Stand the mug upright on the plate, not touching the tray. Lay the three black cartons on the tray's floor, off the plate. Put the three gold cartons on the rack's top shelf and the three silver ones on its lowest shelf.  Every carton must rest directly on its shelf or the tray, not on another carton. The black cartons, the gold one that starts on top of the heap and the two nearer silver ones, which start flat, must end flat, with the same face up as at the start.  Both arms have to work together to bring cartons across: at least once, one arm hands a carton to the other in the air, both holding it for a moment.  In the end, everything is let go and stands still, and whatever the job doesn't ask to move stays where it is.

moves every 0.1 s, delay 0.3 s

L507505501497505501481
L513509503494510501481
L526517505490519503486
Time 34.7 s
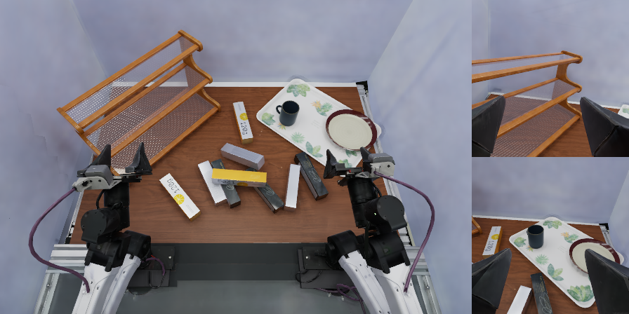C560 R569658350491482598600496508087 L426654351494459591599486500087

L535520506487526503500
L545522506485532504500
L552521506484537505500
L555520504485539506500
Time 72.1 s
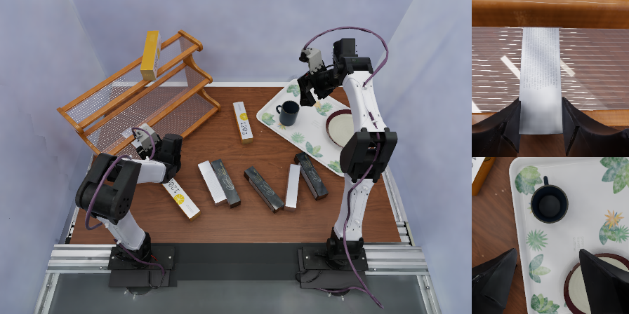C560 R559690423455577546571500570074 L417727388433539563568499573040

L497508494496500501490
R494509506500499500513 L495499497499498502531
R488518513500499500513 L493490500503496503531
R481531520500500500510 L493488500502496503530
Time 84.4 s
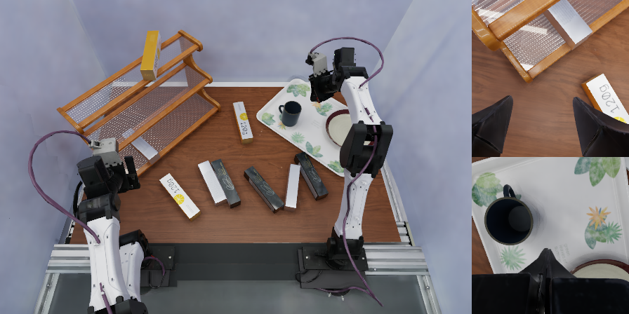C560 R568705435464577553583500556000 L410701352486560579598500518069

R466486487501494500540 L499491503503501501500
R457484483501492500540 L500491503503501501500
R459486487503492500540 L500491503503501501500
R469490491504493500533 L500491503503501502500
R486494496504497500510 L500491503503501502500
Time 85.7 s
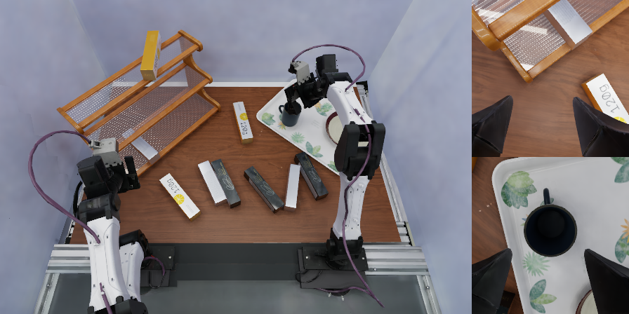C560 R554710429459578547577502564086 L410701352486560579598500518069

R499484501504500500500 L499492502503501501500
R499484501504500500500 L500493502503501501500
R499484501504500500500 L500494502502501501500
R499484501504500500500 L500494502
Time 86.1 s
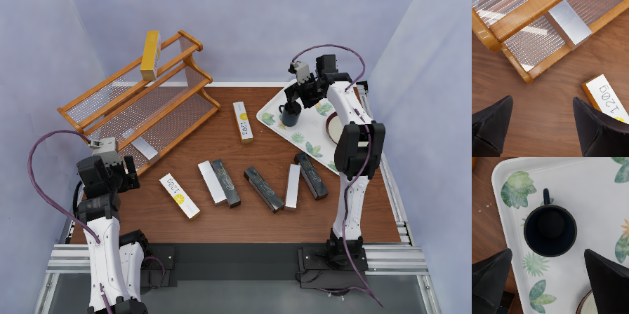C560 R554710429459578547577502564086 L410701352485559579598500518069

R499485501503500500500 L500494502
R499485500503500500500 L500494502
R499488500 L500494502
R499491500 L500494502
R499493500 L500495502
R499494501 L500496502
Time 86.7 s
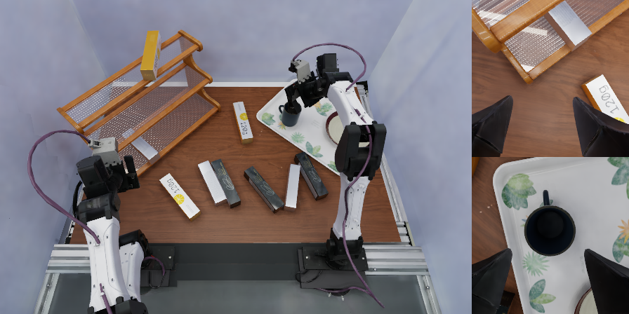C560 R554708430459577548577501564086 L410700352485559580598500518069

R500494501 L501498501
R500494501
R500494501
R499494500
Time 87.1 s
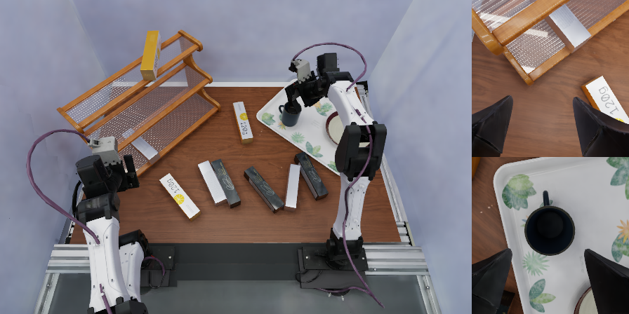C560 R554707430459577549577501564086 L410699353485558580598501518069

R500494500
R500494501
R500495501
R500495501
R500495501
R499503503
R497511506
R496520509
R495530510
R494538510
R493544511
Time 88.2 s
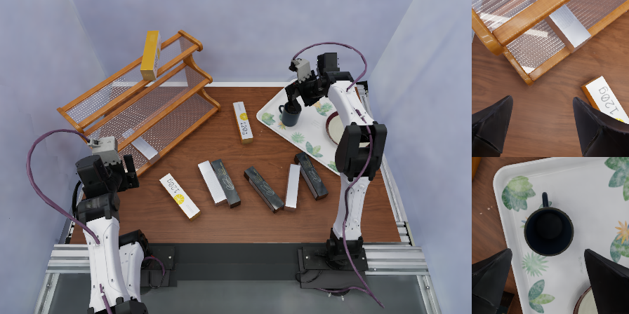C560 R554707430459576550577500564086 L410699353485558580598501518069

R492547510497500499500
R492551509496500499500
R493548506495501499500
R494543505496501499500
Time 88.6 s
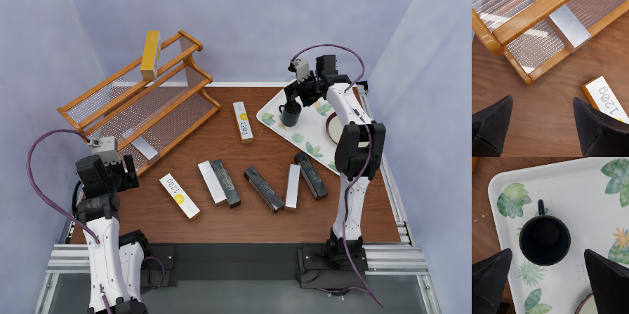C560 R553710433458574553577498564086 L410699353485558580598501518069

R496537504496501499500
R497533503496501499500
R498531502496501498500
R498530500495500498500
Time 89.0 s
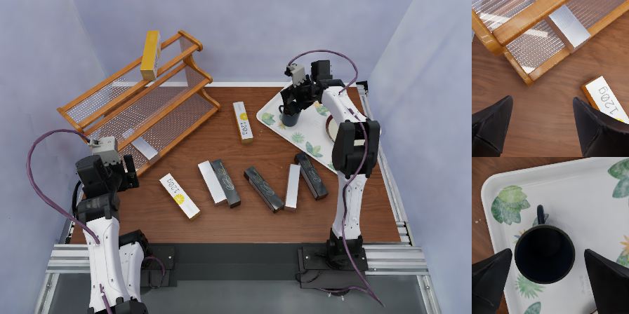C560 R552716435458574552577498564086 L410699353485558580598501517069

R498529499495500498500
R498529499495500499500
R498529499495500499500
R498528499495500499500
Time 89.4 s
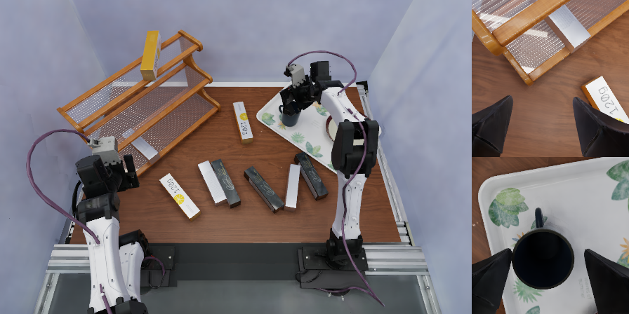C560 R551717436458574553577498564086 L410699353485558580598501517069

R498529499495500499500
R498529498495500499500
R498529498495500499500
R498529498495500499500
R498529498494500499500
R498529498494500499500
R498529498494500498500
R498528498494500499500
R498527498495500499500
R498526498495500499500
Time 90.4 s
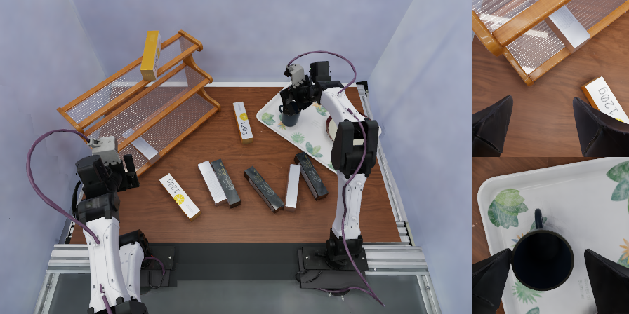C560 R551717436458574553577498564086 L410699353485558580598501517069

R498526498495500499500
R498526498495500499500
R498526498495500499500
R498526498495500499500
R498524498495500499500
R499518498496500499500
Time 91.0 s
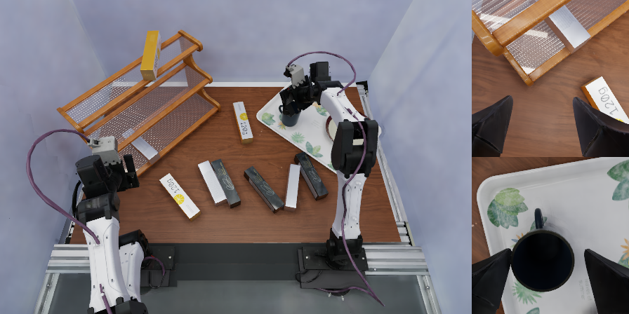C560 R551718436458574553577498564086 L410699353485558580598501517069

R500507499
hold
R501496500
R501496500
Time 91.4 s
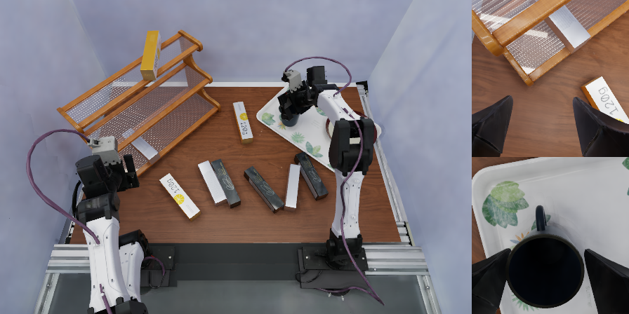C560 R551725435459577549577500564086 L410699353485558580598501517069

R501497500501501499460
R500497500501501499460
R500497500501500500460
R500496500501500500460
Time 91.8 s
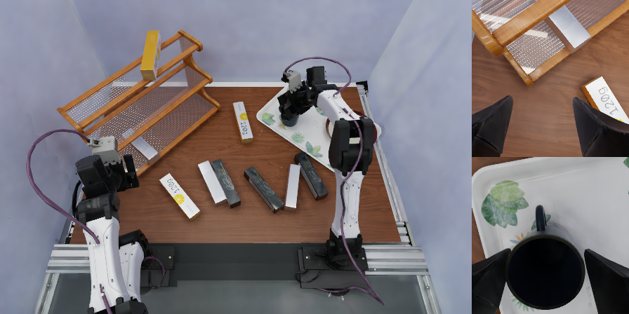C560 R551725435459577549577500564082 L410699353485558580598501517069

R500496500501500500460
R500496500501500500460
R498479503503500500490
R496461507505499501490
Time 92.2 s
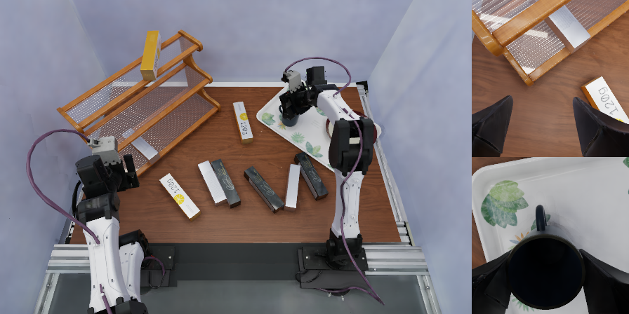C560 R551725435459577549577500564070 L410699353485558580598501517069

R496440505505499501490
R497420504505499501490
R516408501507504501490
R536409493506509501490
R559436482503512501490
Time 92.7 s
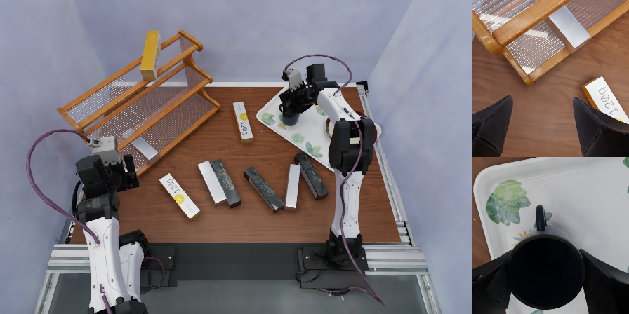C560 R551720435459577548577501564070 L410699353485558580598501517069

R578450476502513501490
R588454479507513501490
R587457482509511501490
R579462483510508501490
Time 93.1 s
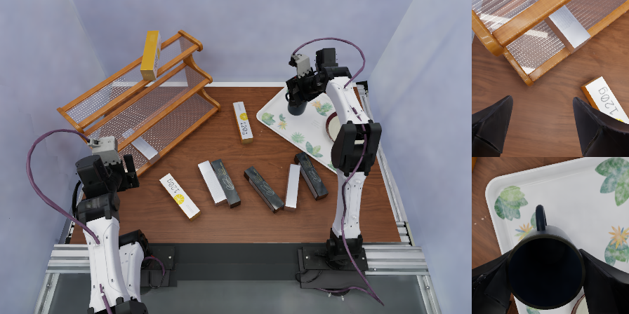C560 R558706435462577551581501559070 L410699353485558580598501517069

R572464485511506500490
R566473480509501501490
R564477478507498501490
R553486485509495500490
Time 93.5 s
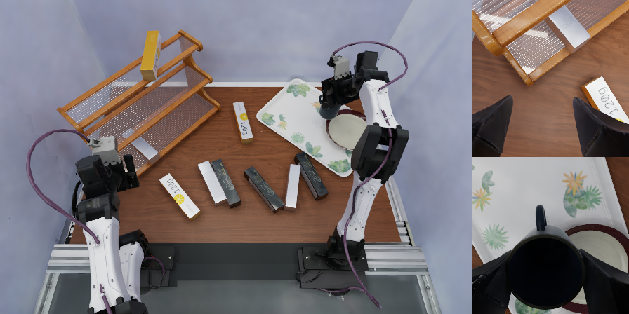C560 R587704429472578555590502543070 L410699353485558580598501517069

R542497492509494499490
R520506500509493499490
R505513505509493500490
R496512510509493500490
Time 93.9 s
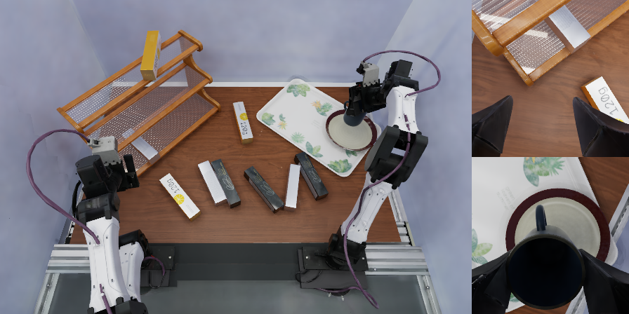C560 R610706422475578557593502537070 L410699353485558580598501517069

R496507511509494500490
R498498514510495499490
R498496514510495499490
R498496512509495500490
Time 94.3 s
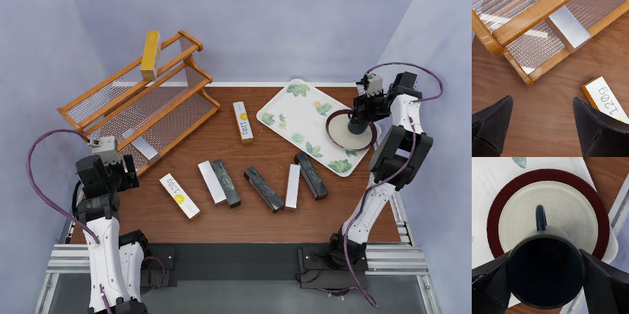C560 R614715419474579556592503539070 L410699353485558580598501517069

R497496510508495500490
R496495510508495501490
R497496510507495501490
R496496509507495501490
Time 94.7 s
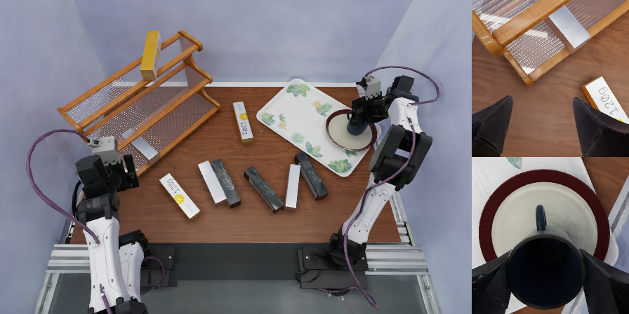C560 R614718420475577558592500539070 L410699353485558580598501517069

R497496509506496501490
R497498508506496501490
R497498508506496501490
R496497508506496501490
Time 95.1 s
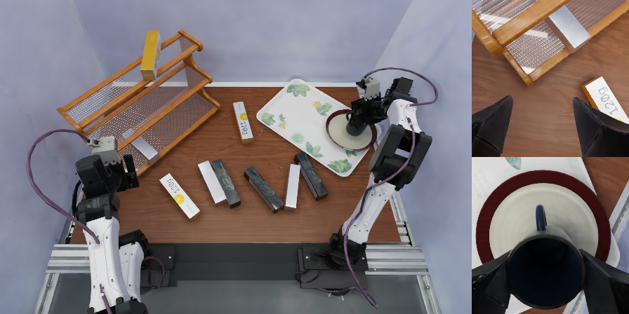C560 R614719421475577559592500540070 L410699353485558580598501517069

R496497508506496501490
R496497506505497501490
R496498504503498501490
R496500502502498501490
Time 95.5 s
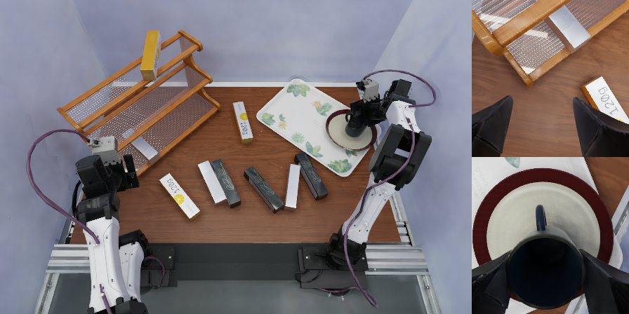C560 R614721421475577559592500540070 L410699353485558580598501517069

R496500501501499500490
R497499501
R498497502
R499495503
